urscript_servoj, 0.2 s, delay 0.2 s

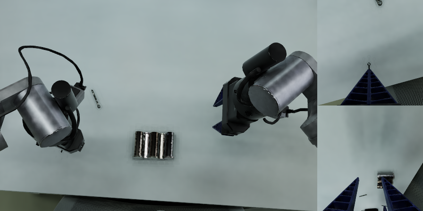R joints -49 -40 37 -90 -66 84 44, 388 -106 103, 0 24 -97, -100 0 0, 50. L joints -43 61 -54 -104 63 80 59, 311 252 51, -1 1 -100, -36 -93 -1, 2. Camera 141 14 1122, 25 2 -97, 6 -100 0
servoj([-0.8510, -0.6926, 0.6418, -1.5699, -1.1563, 1.4737, 0.7611]) # right
rq_move(132) # right
servoj([-0.7575, 1.0613, -0.9491, -1.8236, 1.1012, 1.3945, 1.0262]) # left
rq_move(249) # left

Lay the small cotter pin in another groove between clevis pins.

servoj([-0.8794, 0.7615, -0.9367, -1.7805, 1.0289, 1.5934, 0.6498]) # left
rq_move(255) # left
